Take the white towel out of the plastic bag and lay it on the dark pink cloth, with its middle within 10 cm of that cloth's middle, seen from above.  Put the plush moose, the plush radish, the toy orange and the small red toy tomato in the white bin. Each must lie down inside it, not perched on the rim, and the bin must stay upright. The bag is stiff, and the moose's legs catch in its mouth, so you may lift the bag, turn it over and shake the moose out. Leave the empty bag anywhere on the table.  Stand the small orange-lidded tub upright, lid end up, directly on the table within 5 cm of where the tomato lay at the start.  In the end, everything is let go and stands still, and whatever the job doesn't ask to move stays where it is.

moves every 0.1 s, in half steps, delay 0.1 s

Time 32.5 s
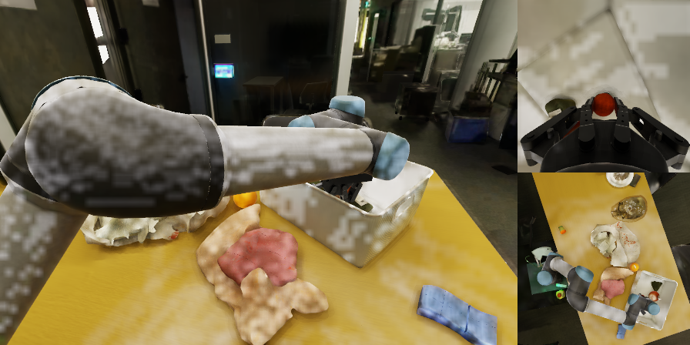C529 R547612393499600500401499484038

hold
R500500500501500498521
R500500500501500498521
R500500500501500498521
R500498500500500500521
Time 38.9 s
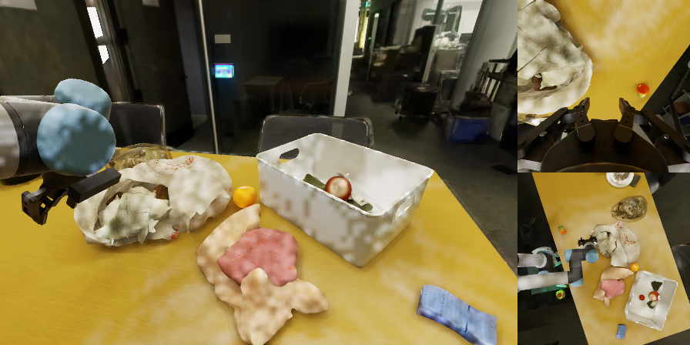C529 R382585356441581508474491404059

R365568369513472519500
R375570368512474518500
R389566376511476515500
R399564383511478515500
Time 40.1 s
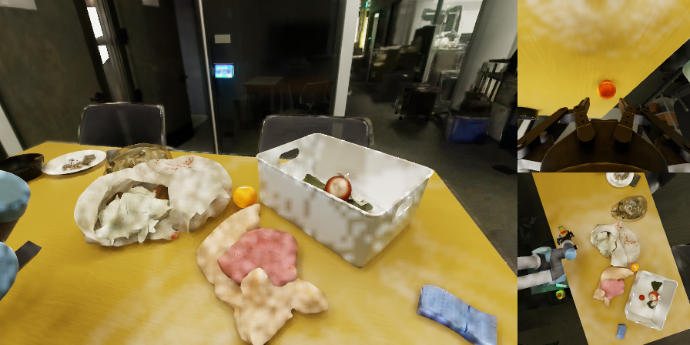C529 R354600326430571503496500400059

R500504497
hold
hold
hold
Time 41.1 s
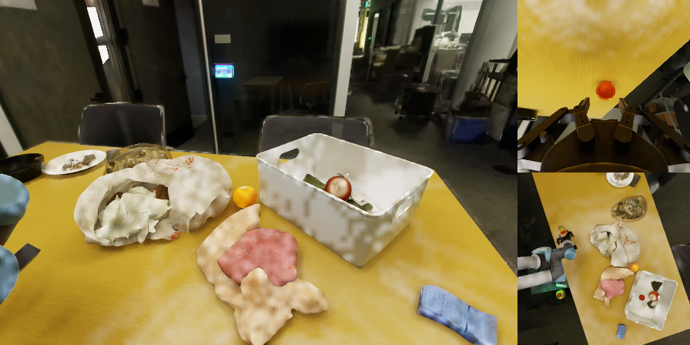C529 R353602326429571502497500400069

R467534499
R465534497
R470530498
R470532498
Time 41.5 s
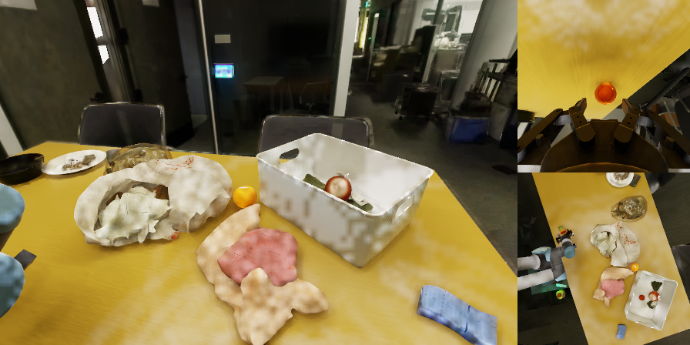C529 R349606326430571503497500400071

R470532498
R470532498
R472528498
R474524499
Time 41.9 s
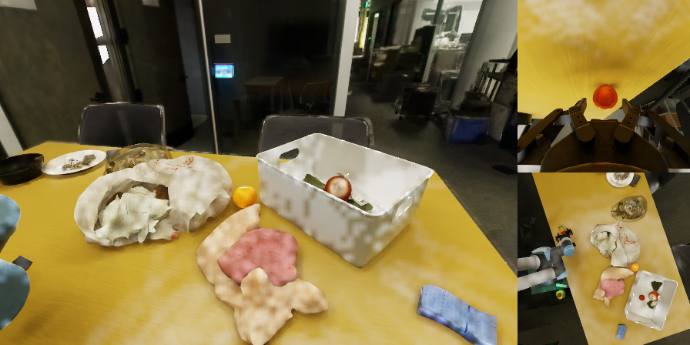C529 R345610326430571503497500400071

R478520499
R481518499
R483516500
R488512499500500500460
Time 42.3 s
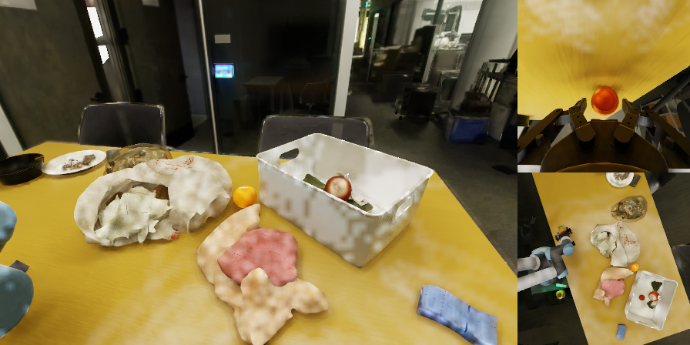C529 R343612326430571503497500400071

R491508499500500500460
R494504498500500500460
R496502499
R498500499500500500460
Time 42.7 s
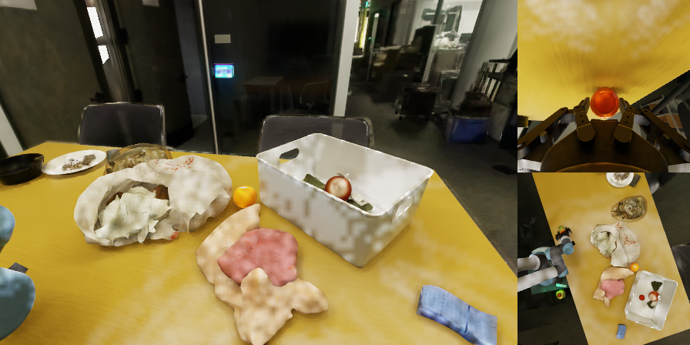C529 R342613326430571503497500400054

R498500499500500500460
R498500499500500500460
R500500500500500500460
R500500500500500500460
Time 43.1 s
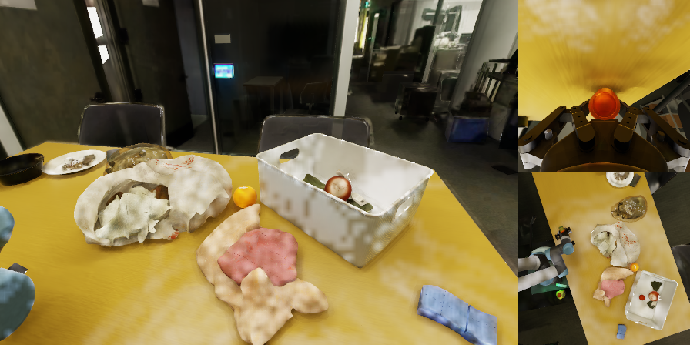C529 R342613326430571503497500400045

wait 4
R500488500
R500476500
R500464500
R500454503
R500450503
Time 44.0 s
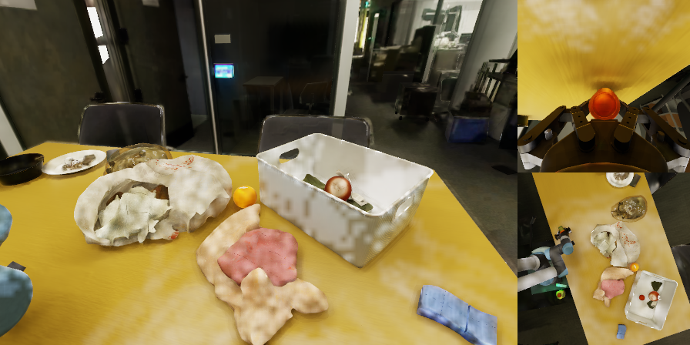C529 R342611325430571502497500400045

R500450503
R500462503
R500472503
R500484503
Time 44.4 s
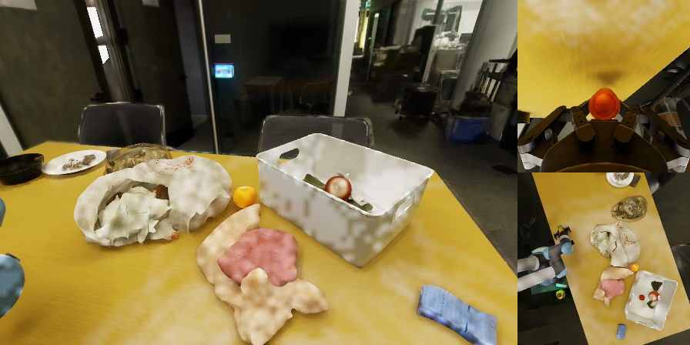C529 R342606325430571502497500400045

R500490503
R500494503
R500494503
R500496503
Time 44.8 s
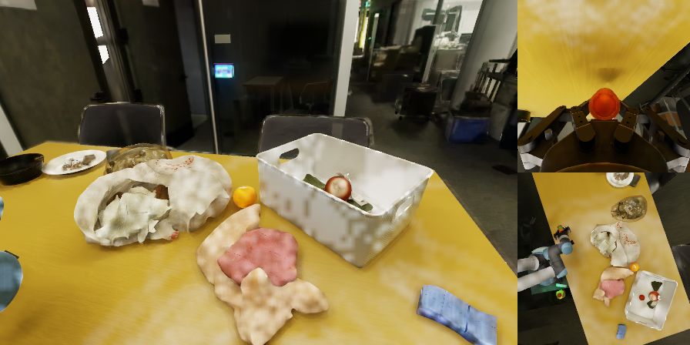C529 R342605325430571502497500400045

hold
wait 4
R508502506502500497490
R536506523511500488490
R580512546524498473490
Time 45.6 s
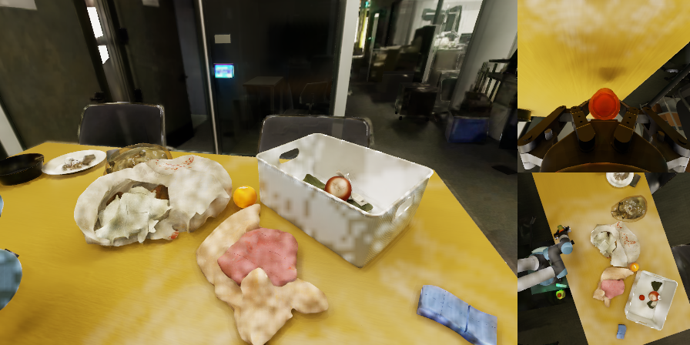C529 R342605326430571503497501400045

R637514577538496456490
R698512597549494434490
R759504611554494416490
R718500587542496429490
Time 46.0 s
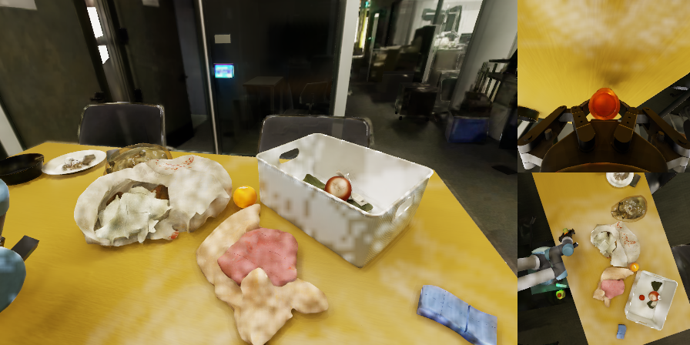C529 R359606335445582515500518402045

R758484581541496417490
R795464568535498405490
R742466548525498422490
R779446530519500411490
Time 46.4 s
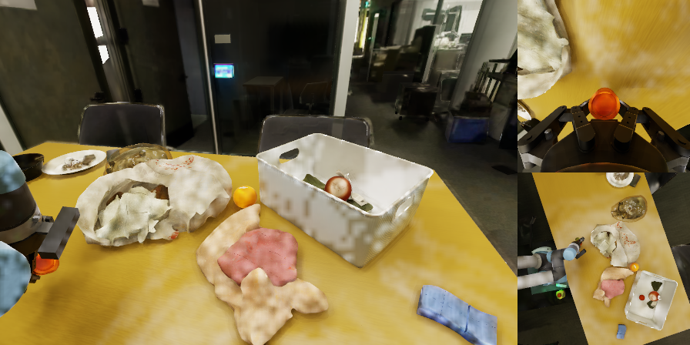C529 R386605345472592528510532406045

R708456514510502434490
R742436496506504421490
R764416473499508414490
R716426471498508430490
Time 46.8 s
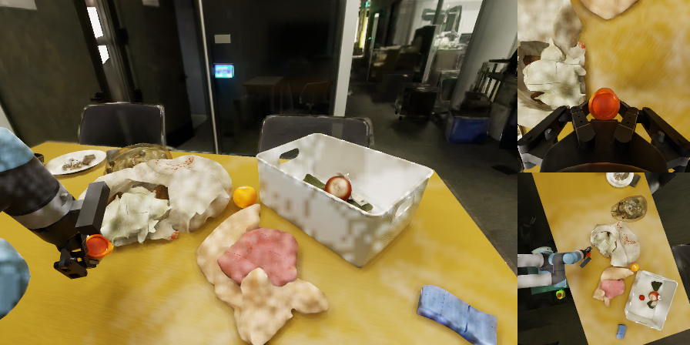C529 R419598347506594534521532408045

R724412452493510427490
R710408437487512432490
R690408431486514436490
R652422436485512448490
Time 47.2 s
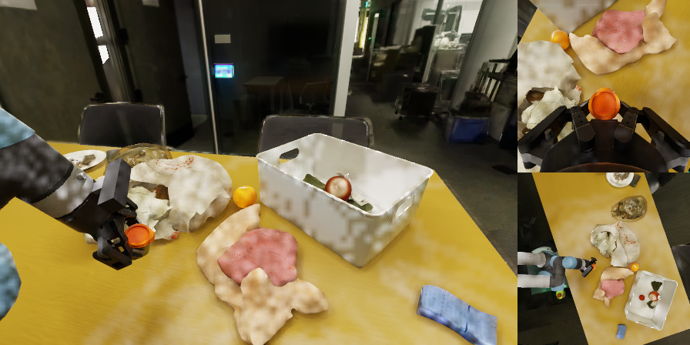C529 R446588342536588530526522406045

R602446452490510466490
R561466469492506480490
R531482483495504489490
R516490492499502494490
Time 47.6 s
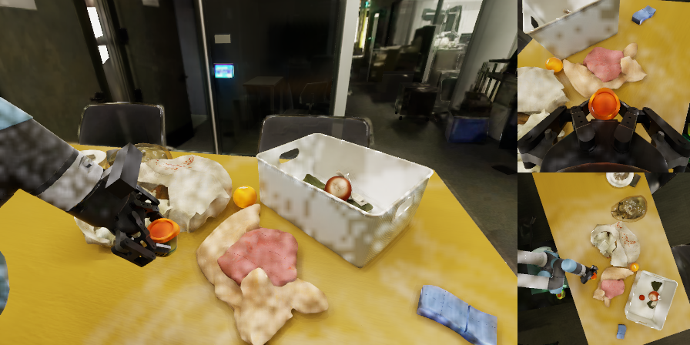C529 R458582336549584525525514404045

R508496496
R507498497
R504500498
hold
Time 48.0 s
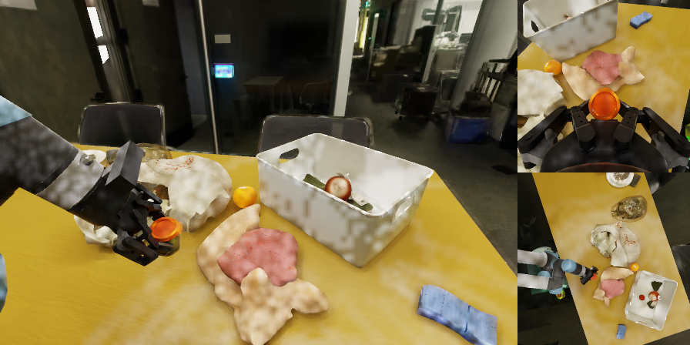C529 R459581336550583525525514404045

hold
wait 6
R503508502
R510534507497496498490
R519570508492492494490
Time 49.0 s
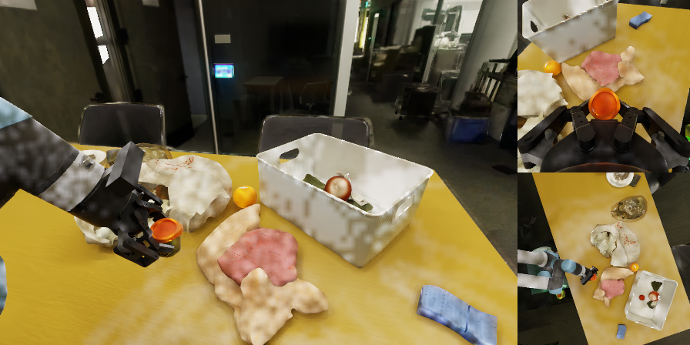C529 R459582336550583525525514404045

R527606507489488492490
R529636501485486490490
R526652491485484487490
R515650482485482487490
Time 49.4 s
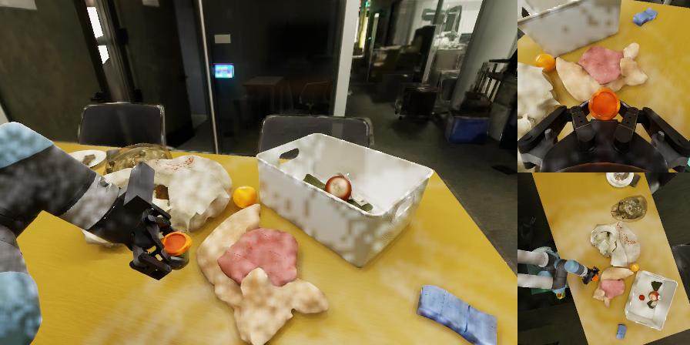C529 R462595337552582524530508405045

R508634474485484487490
R501602474487488491490
R499566480490492493490
R499538487495496497490
